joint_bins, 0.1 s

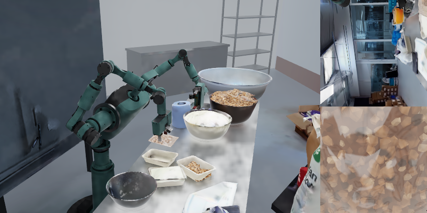R joints 102 106 106 88 14 58 19, 529 -96 148, 0 12 -99, -8 -99 -12, 60. L joints 101 -61 -93 -98 -62 -83 57, 624 179 293, 1 -100 1, -1 -1 -100, 86. Base. Camera 1078 -1468 876, -36 87 -34, 92 38 0

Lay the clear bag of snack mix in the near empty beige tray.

123 135 127 131 129 120 129 57 128 128 128 128 128 128 128 255 128 128 128
